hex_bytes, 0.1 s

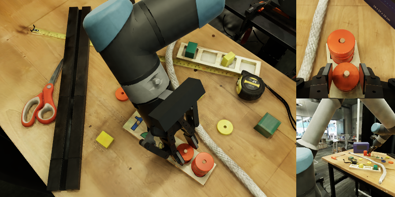R 66 480 134, 44 79 -43, -70 0 -71, 33. Camera 538, -1 89 46, 100 1 0

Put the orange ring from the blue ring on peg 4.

7F9800809800800800C39
